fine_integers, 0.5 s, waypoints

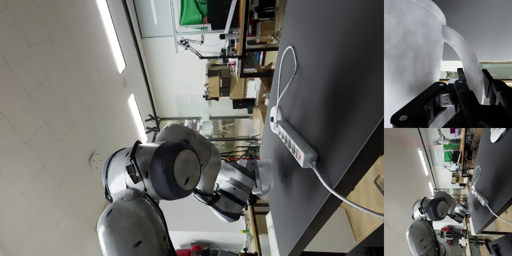R 477 305 131, 14 80 -59, -99 16 -2, 26. Camera -25 -579 300, 73 68 11, 7 9 -99
47653,30450,13142,-15023,17475,7462,2603

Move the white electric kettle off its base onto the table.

42239,33662,11076,-16202,16246,8822,2
